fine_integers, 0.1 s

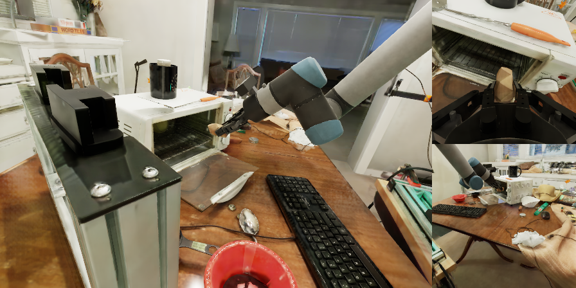R 655 -29 139, 71 -12 -69, -2 -99 15, 32. Camera 481 553 378, 28 -85 -44, -93 -36 11
65477,-2923,13882,27652,593,11532,3238

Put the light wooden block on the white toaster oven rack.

68369,116,12394,26549,-1961,13313,20
